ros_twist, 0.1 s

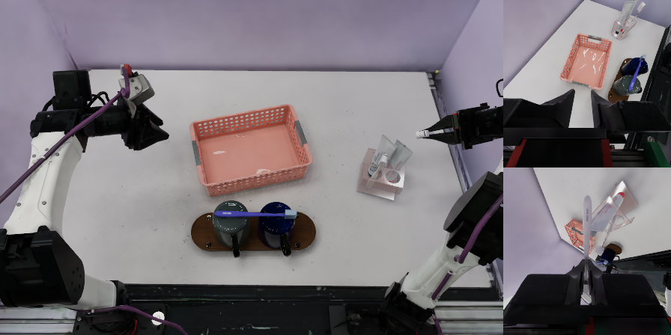R 343 -383 250, 42 44 -80, -83 -17 -53, 8. L 351 204 265, 43 -80 -41, -88 -48 0, 34. Camera -167 0 952, 52 1 -86, 0 -100 -1

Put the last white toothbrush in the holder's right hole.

right_twist: {linear: {x: -0.098, y: -0.017, z: -0.014}, angular: {x: 0.45, y: 0.25, z: -0.49}}
right_gripper: {position: 0.000}
left_twist: {linear: {x: 0.000, y: 0.000, z: 0.000}, angular: {x: 0.00, y: 0.00, z: 0.00}}
left_gripper: {position: 0.034}
